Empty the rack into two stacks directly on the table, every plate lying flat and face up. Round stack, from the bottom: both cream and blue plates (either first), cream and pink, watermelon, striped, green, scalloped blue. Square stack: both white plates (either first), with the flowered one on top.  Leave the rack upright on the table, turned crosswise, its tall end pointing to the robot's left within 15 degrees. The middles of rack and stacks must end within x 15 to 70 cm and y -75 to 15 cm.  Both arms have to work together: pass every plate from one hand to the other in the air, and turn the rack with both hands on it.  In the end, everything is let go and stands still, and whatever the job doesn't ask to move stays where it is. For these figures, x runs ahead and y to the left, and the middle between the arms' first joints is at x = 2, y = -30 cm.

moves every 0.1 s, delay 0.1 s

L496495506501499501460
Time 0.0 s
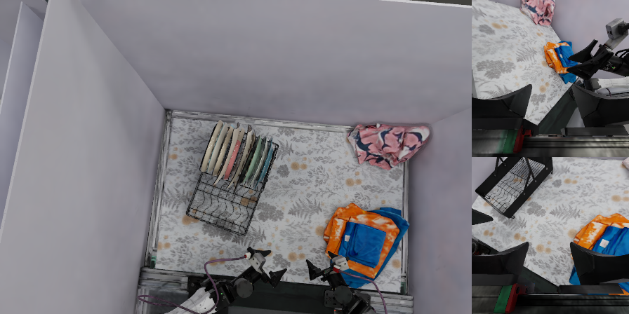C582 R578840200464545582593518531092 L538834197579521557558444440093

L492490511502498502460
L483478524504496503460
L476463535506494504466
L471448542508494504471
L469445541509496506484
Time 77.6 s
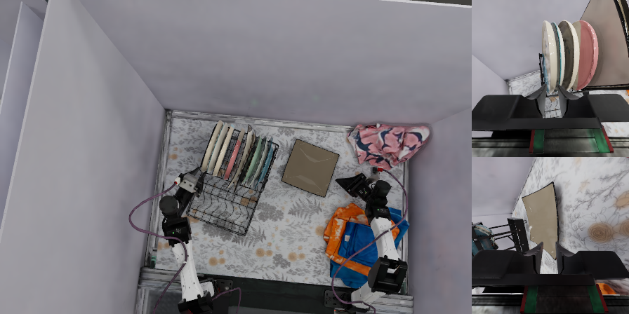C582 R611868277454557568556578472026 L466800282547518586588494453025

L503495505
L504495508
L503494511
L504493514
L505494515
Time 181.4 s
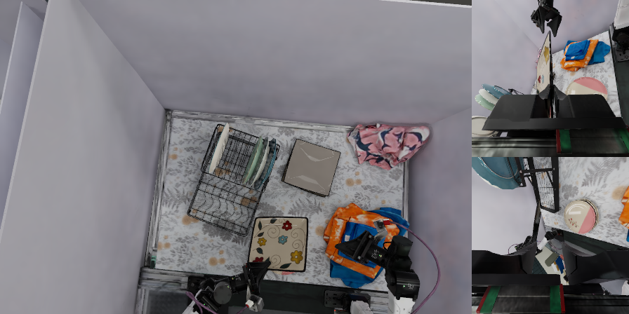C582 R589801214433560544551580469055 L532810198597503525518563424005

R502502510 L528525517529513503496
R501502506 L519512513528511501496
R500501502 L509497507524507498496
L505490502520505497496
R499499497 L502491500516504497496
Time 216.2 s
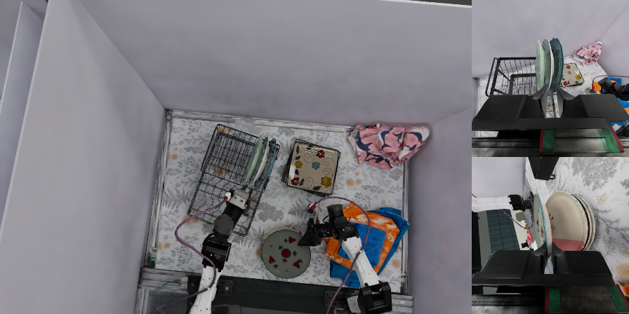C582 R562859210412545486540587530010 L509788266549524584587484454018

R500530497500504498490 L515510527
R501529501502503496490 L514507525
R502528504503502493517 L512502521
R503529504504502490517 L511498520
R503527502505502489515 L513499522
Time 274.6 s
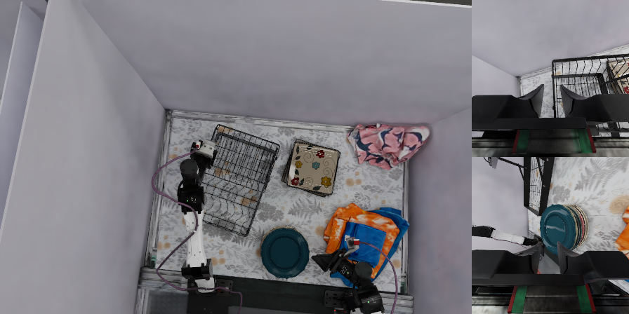C582 R571837200433552554562579500035 L471808308528538588594509466037

R457536524487516468500 L500503500
R460535531491521466500 L500503500
R464535532496524465500 L500503500
R465531531500524465500 L500501500
R467535529501524464500
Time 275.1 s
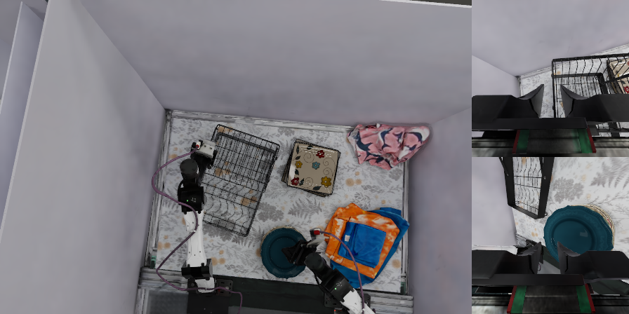C582 R541840209454571554580559491035 L471809307528538588594509466037

R470541527502523463500
R474546524503523462500
R478548521504522461500
R484550517506520461500
R491552514507518460500
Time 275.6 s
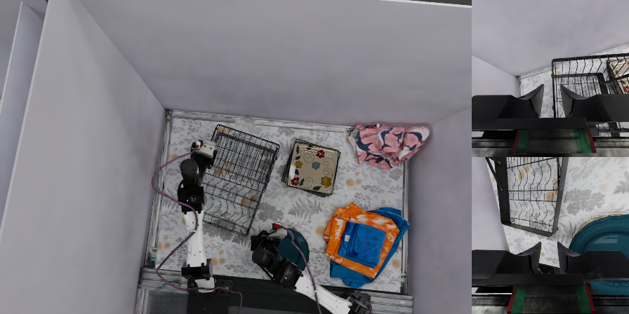C582 R512847220482575564589540478035 L471809307528538588594509466037

R507550509506516463500
R519544506505513465500
R535534501503510470500
R541523499502508474500
R542518497501506477500
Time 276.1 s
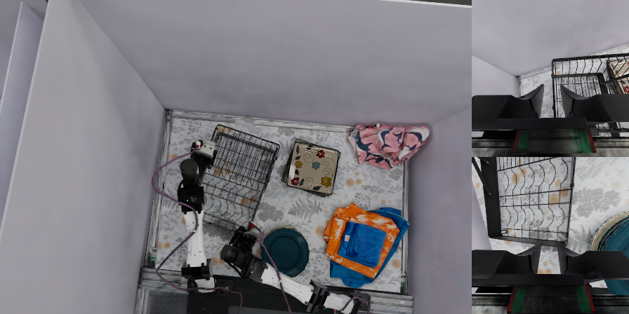C582 R503857223502573569592526470035 L471809307528538588594509466037

R537516498501504479500
R533515498501503481500
R531516498501503482500
R529515498500503483500
R525516497499502485500
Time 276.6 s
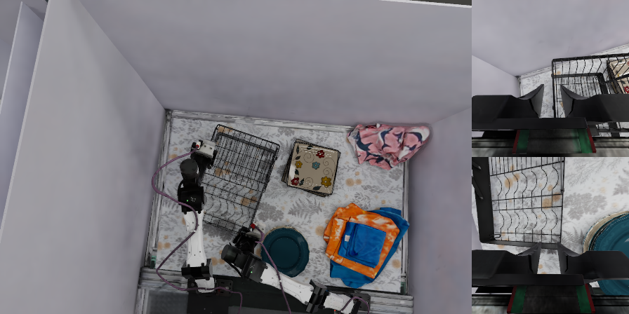C582 R507857224509571570592520468035 L471809307528538588594509466037

R521515496498501487500
R514510496498500491500
R509504497499500495500
R504501498
R501501499
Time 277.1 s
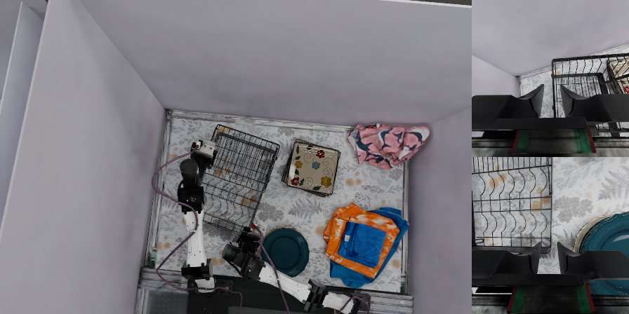C582 R512861223517570569594510467035 L471809307528538588594509466037

hold
R498498499
R498498500
R498498500
R498497500
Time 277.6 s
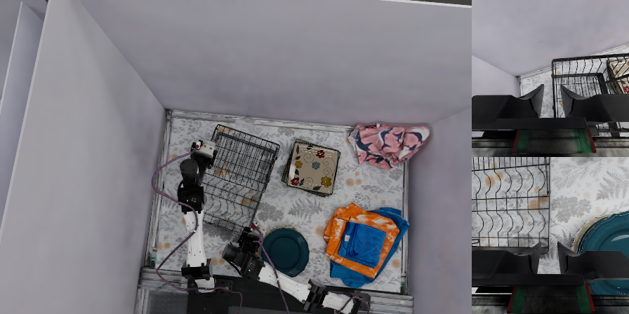C582 R513861223518570569594509467035 L470808307528538588594509466037

R498497500
R498497500
R499497500
R499497500
R499502502 L501506503
R499507504 L502510506
R499515508 L503518511
R499519512 L504525516
R498520515 L505533521
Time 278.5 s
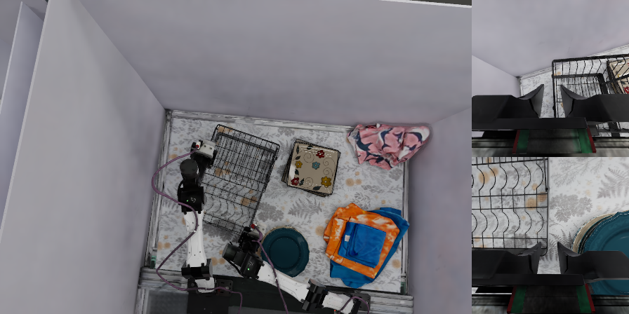C582 R513867223519570568594506467035 L470807308528536589594509466037

R497519516501500503500 L506542523
R497514517501500504500 L505546521496500499500
R498512516501500503500 L504544518495499499500
R499509512 L505533513496499499500
R498505509 L505525510
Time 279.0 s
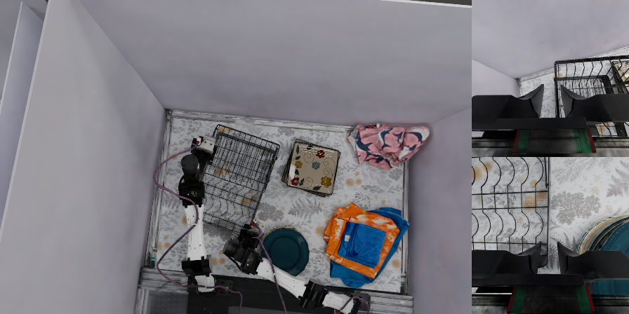C582 R513873226518570569594508467035 L470815313528537589594509467037

R499504506 L505521507
R500504506 L505520506
R501504505 L506521506
R501503505 L506521506
R501503505499500500465 L506521505497500499464
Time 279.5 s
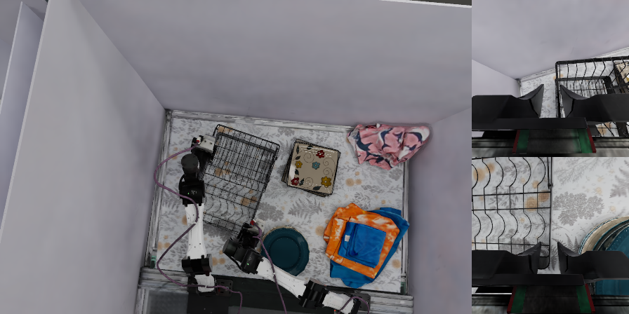C582 R512873226517570570594510468035 L470815314527536589594510467037

R501503503499500500465 L505518503497500499464
R500504502498500500476 L502511501498500500476
R499504499498499500494 L497508501499500501495
R497504497499499501494 L497508500498501501494
R497504497499499501494 L497507500498501501494
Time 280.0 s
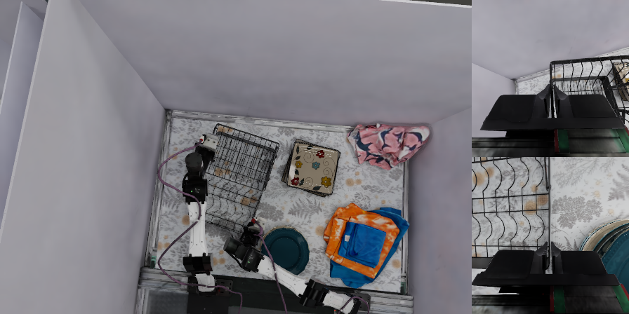C582 R513872228518569570594509467006 L473818315528537589594508467007

R497504497 L498507500
R497504497 L498507500
R497503497 L498507500
R497503497 L498507500
R497496498 L498499500
R498488498 L498491500
R498480498 L498483499
R499472497 L498475497
R498466496 L499469495
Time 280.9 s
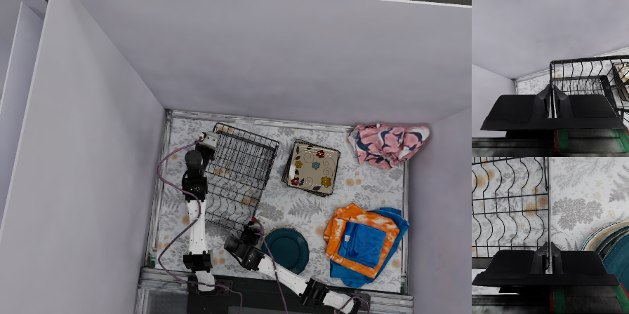C582 R513872229518570569594510466006 L473818317528540587594507467007

R499461495 L499463494
R500461495 L499460492503500501494
R501460496 L499456491505500501494
R499463497503499501495 L499457492507500501494
R500466499504500501495 L500457492508500500494
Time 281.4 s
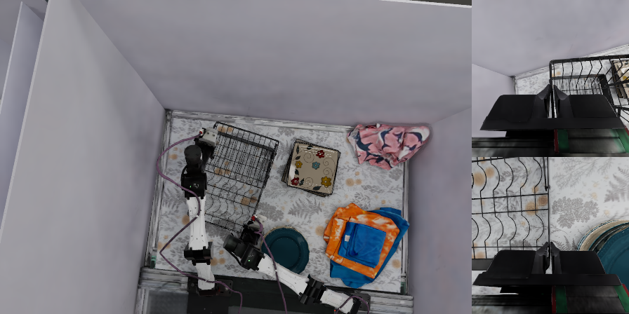C582 R513868228518573565594507466005 L472817317528546585594505467007

R499468500505500501496 L500457493509501500494
R499469501506500502496 L501457493510501500494
R498469501506500502496 L501457494510501500494
R498470501506500502496 L501457494510501500494
R498470501506500502496 L501458494510501500494
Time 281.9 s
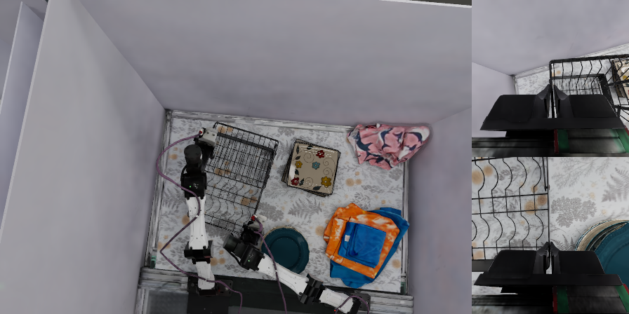C582 R514867227519574564594505466004 L472817316527547584594505467007

R497473503507500503497 L502459495510502500494
R497478507507501503497 L504460498512502500494
R497481508507501503497 L505460499512503501494
R497481508507501503497 L506461499512503501494
R496484509507501504497 L506462500512503501494
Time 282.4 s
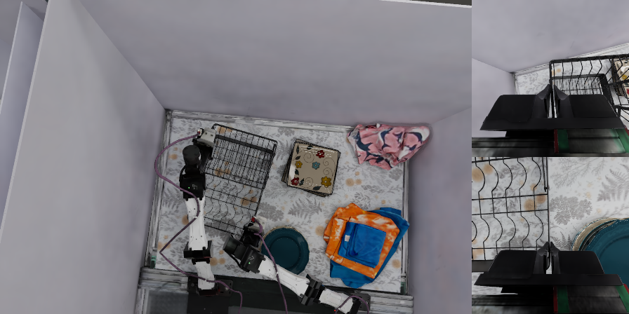C582 R514865225520575564594503467004 L471817315526548584595504468007

R496486510507501504497 L506462501512503501494
R497487509507501503497 L505466501511502500494
R498488508505501503497 L504472503510502500494
R500490506503501503497 L505480504508502500494
R501493503 L505490505505502500494
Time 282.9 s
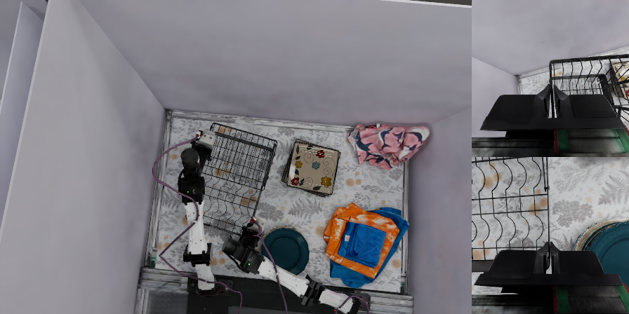C582 R512863228519570569594507467004 L470808314526542587595507469007

R502495500 L504498506503502499494
R501497498 L504502506
R500498498 L504502506
R499499498 L504502506
R499500498 L504502506
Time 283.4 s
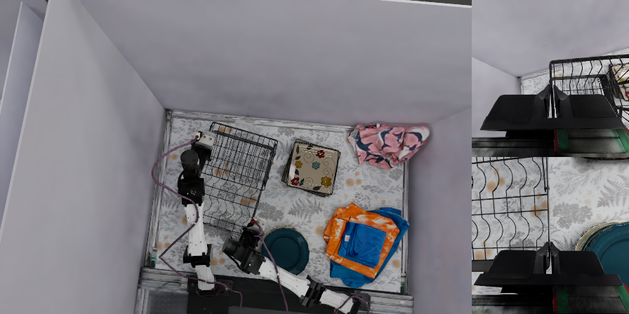C582 R513861228519570569594507467004 L470807314526541588595507469007

R498500498 L504502506
R497501498 L504502506
R496502498 L504502506
R496502498 L503502506
R497502498 L503502506
R497502498 L503502506
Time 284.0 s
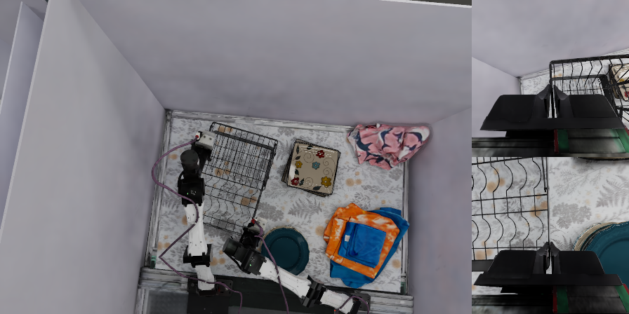C582 R513861228518570569594508467004 L470807314526541588595507469007

R497502498 L503502506
L503501505
L502500505
L502499505
L502499505
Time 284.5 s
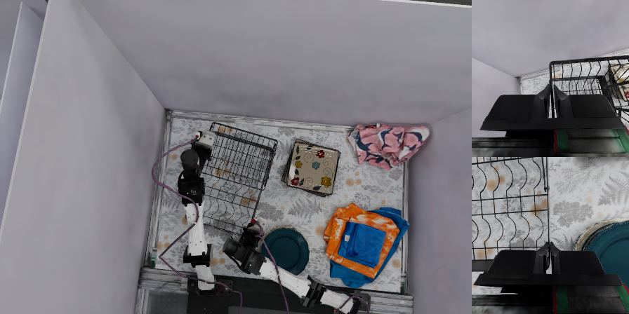C582 R513861227517571568594509467004 L471807314527540588595507468007

L502499505
L502499504
L501499504
L501499504
L501499504
L500499504
L500498503
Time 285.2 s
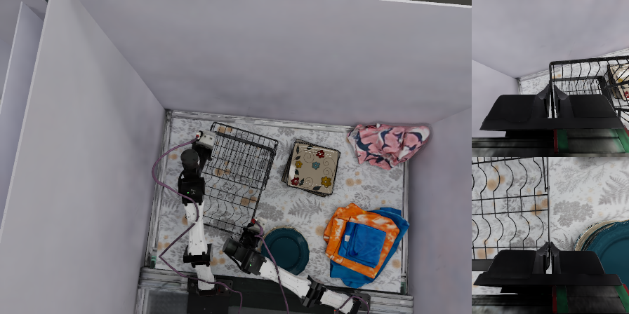C582 R512861227517571568594509467005 L471808314528540587594506467007

L499498503
L498497502
L498497502
L498497502
L498497501
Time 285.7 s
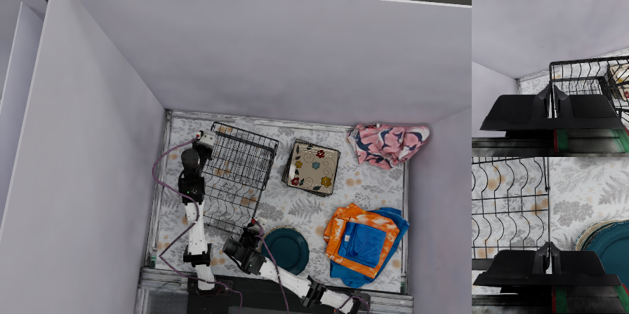C582 R512861227517572568594509467005 L471808315528540587594506467007

L498498501
R502501503501499499495 L493498500500497501494
R503501504500497498495 L489498499500495501494
R504501507500493497495 L480497496499492501494
R506501510499490496495 L472498493498488500494
R508500513498485495495 L459497488496483499494
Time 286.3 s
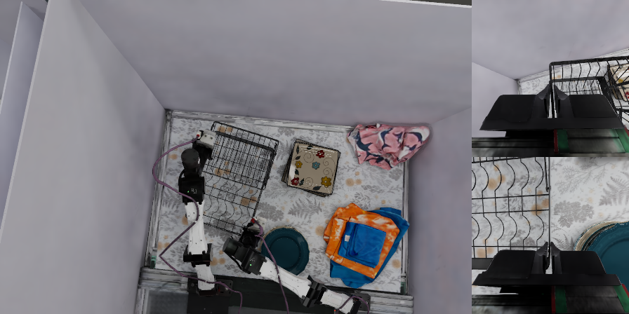C582 R513862228516572568595508470006 L471809316528539588594506467007

R510497516497482494495 L449495482495478499494
R510495522498477493495 L439487471494473498494
R510495526498473493495 L433481462494468498494
R511496530500470494495 L432475452494465499494
R512498532502469495496 L435471443494463498494
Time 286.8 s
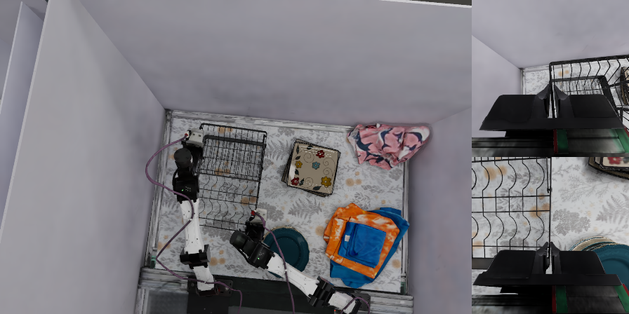C582 R517861234505575567600501491004 L456816314510546588599503487008

R512502532502468496500 L441471435495463498494
R512507532502468496500 L444473430495462497493
R510510533503467497500 L448479424494461496493
R508514533503466498498 L452484419493460496493
R507517532504465498498 L459488414492460495493
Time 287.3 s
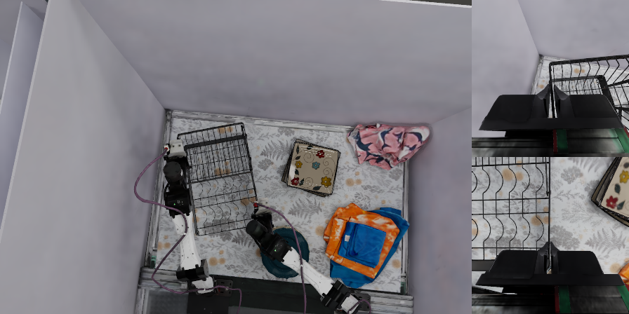C582 R522856244484573566597501523003 L439811300482546587598502519008

R505518531504465498498 L464491410491460494493
R501518530504465499498 L470491406492460494494
R498518527504465500498 L473492403492460494494
R494519523504465501498 L478495398492461494494
R489520521504465503498 L481497397492461493494
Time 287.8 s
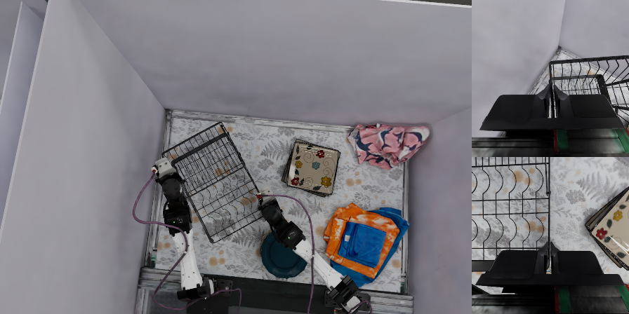C582 R527855255464571561586499552003 L431809281457548576587498550007

R484522519504465504498 L484498396493461494494
R479522519504465505498 L486500397493461494494
R473523519504464506498 L488502398493461495494
R468524519503464507498 L489503399494461496494
R465524515503465508498 L492505399494462496494
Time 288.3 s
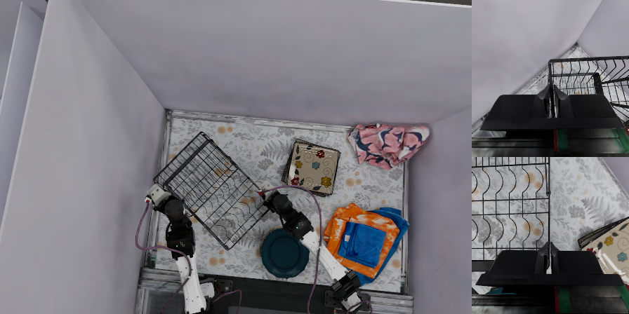C582 R527854263447568551567497574003 L429806257440551562568491573007

R462524509501465508498 L494506398494462496494
R459524503501466509498 L497507397495462497494
R456523501502466510498 L498508397496463497494
R457523497502468510498 L499510402496465498494
R455523494501469511498 L498510406496467499494
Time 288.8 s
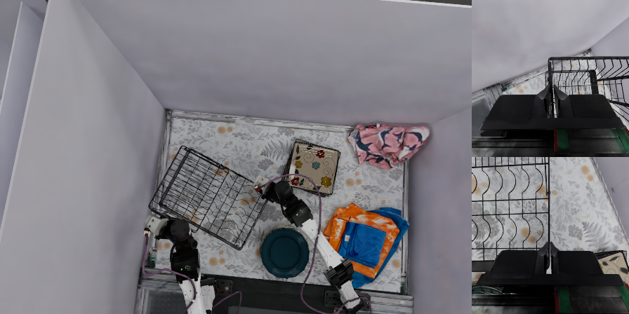C582 R521854270432563539545494589003 L430805234429552547544481588007

R457522490500471510498 L497510416495469501494
R459521488499473511498 L496511424494471502494
R463524486498476510498 L494514434492474503494
R465527484497478510497 L492518441491477504494
R468533483496481509497 L489523449490480506494
